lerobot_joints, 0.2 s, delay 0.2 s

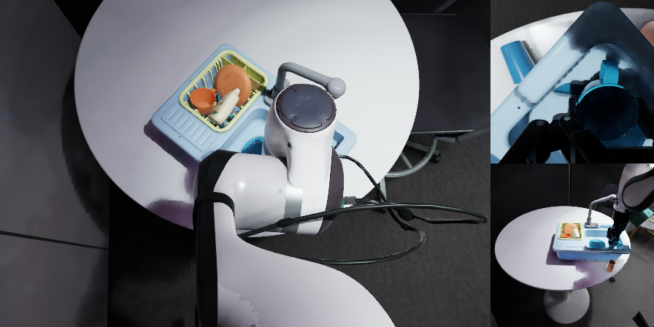R joints 4 18 -6 -123 4 140 -9, 571 -24 112, 0 0 -100, -7 100 0, 59. Camera 392 44 821, 29 0 -96, 0 -100 0
{"j1.pos": 3.6, "j2.pos": 17.9, "j3.pos": -6.0, "j4.pos": -122.5, "j5.pos": 3.6, "j6.pos": 140.3, "j7.pos": -8.8, "grip.pos": 67}

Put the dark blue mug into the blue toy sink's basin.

{"j1.pos": 3.1, "j2.pos": 22.1, "j3.pos": -5.3, "j4.pos": -122.1, "j5.pos": 4.4, "j6.pos": 144.0, "j7.pos": -10.7, "grip.pos": 21}
